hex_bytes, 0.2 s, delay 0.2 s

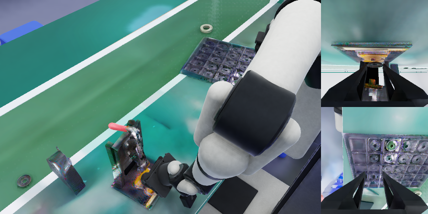R 395 650 854, 0 100 0, -91 0 41, 44. L -32 720 395, -54 78 32, -52 -1 -86, 39. Camera 762, 0 73 68, 100 0 0

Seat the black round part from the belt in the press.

8008008008008008008458007E082A800800800B06
